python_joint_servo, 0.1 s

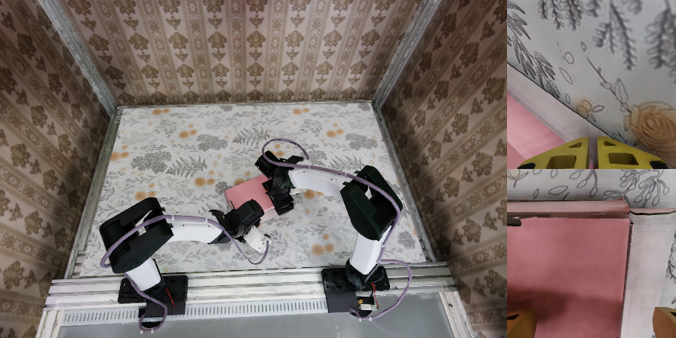R joints 41 105 66 -44 1 106, 267 -82 37, 11 6 -99, -91 -40 -12, 66. L joints -62 96 40 -2 -9 78, 195 -1 14, 38 -38 -84, -58 61 -54, 0. Camera -146 25 935, 52 -3 -86, -5 -100 1
right.servo_j([0.710, 1.825, 1.159, -0.776, 0.023, 1.856])
right.gripper.move(0.066)
left.servo_j([-1.077, 1.677, 0.702, -0.037, -0.162, 1.355])
left.gripper.move(0.000)

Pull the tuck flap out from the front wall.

right.servo_j([0.711, 1.828, 1.154, -0.803, 0.019, 1.857])
right.gripper.move(0.067)
left.servo_j([-1.074, 1.687, 0.700, -0.028, -0.155, 1.357])
